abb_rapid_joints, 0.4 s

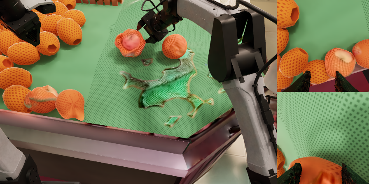R joints 20 146 134 -43 -26 60, 555 12 90, 33 59 -74, -40 -62 -67, 49. L joints 6 105 112 -87 0 43, 361 315 223, 16 2 -99, -59 -80 -12, 32. Camera -84 -8 559, 61 4 -79, 3 -100 -3
T_ROB_R: MoveAbsJ [20.5,145.7,133.9,-43.1,-25.6,60.4], vmax, fine, tool0;
T_ROB_R: g_MoveTo 48.7;
T_ROB_L: MoveAbsJ [6.0,104.8,111.7,-87.1,0.1,42.5], vmax, fine, tool0;
T_ROB_L: g_MoveTo 32.4;

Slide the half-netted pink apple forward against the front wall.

T_ROB_R: MoveAbsJ [23.0,145.1,133.3,-50.3,-29.7,56.7], vmax, fine, tool0;
T_ROB_R: g_MoveTo 47.8;
T_ROB_L: MoveAbsJ [5.8,104.9,112.0,-87.5,-0.3,42.3], vmax, fine, tool0;
T_ROB_L: g_MoveTo 31.9;
